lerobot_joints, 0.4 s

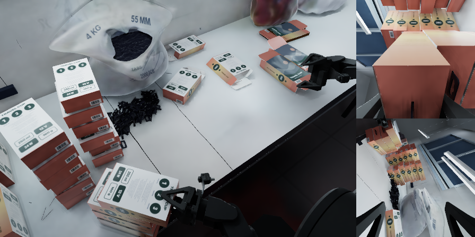R joints -30 69 58 -76 4 -13 -77, 380 -355 280, 22 97 6, 29 -12 95, 79. L joints -21 -9 -13 112 -87 0 -53, 313 278 195, 79 62 0, 0 0 -100, 54. Camera 77 399 832, 54 -37 -75, -58 -82 -1
{"right_j1.pos": -29.7, "right_j2.pos": 69.1, "right_j3.pos": 58.5, "right_j4.pos": -75.6, "right_j5.pos": 4.4, "right_j6.pos": -13.0, "right_j7.pos": -77.0, "right_grip.pos": 79, "left_j1.pos": -21.0, "left_j2.pos": -8.7, "left_j3.pos": -12.8, "left_j4.pos": 112.0, "left_j5.pos": -86.7, "left_j6.pos": 0.5, "left_j7.pos": -53.3, "left_grip.pos": 54}

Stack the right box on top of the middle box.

{"right_j1.pos": -29.7, "right_j2.pos": 69.1, "right_j3.pos": 58.5, "right_j4.pos": -75.6, "right_j5.pos": 4.4, "right_j6.pos": -13.0, "right_j7.pos": -77.0, "right_grip.pos": 80, "left_j1.pos": -21.0, "left_j2.pos": -8.7, "left_j3.pos": -12.8, "left_j4.pos": 112.2, "left_j5.pos": -86.6, "left_j6.pos": -0.2, "left_j7.pos": -53.2, "left_grip.pos": 68}
